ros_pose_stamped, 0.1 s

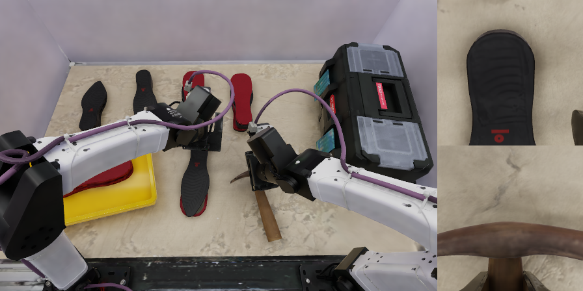R 246 -116 55, 45 19 -87, 25 -97 -8, 22. L 350 50 86, 55 -6 -83, -9 -100 1, 89. Camera 0 -7 694, 49 -1 -87, -1 -100 0
right_pose: {position: {x: 0.2461, y: -0.1157, z: 0.0548}, orientation: {x: -0.962, y: -0.110, z: -0.240, w: 0.071}}
right_gripper: {position: 0.0220}
left_pose: {position: {x: 0.3499, y: 0.0502, z: 0.0862}, orientation: {x: 0.956, y: -0.043, z: 0.288, w: 0.019}}
left_gripper: {position: 0.0893}

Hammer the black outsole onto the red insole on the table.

right_pose: {position: {x: 0.2447, y: -0.1305, z: 0.0384}, orientation: {x: -0.964, y: -0.121, z: -0.235, w: 0.031}}
right_gripper: {position: 0.0000}
left_pose: {position: {x: 0.3583, y: 0.0490, z: 0.0881}, orientation: {x: 0.951, y: -0.024, z: 0.307, w: 0.007}}
left_gripper: {position: 0.0900}
